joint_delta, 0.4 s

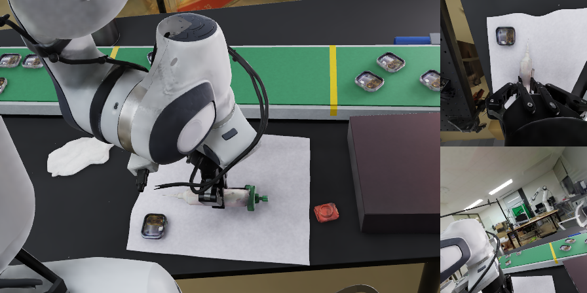R joints 8 12 -15 -158 21 169 64, 366 -79 33, -1 0 -100, 100 -4 -1, 26. Camera -123 -204 748, 63 14 -76, 9 -99 -11

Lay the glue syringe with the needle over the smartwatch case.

R526433458429447509531474
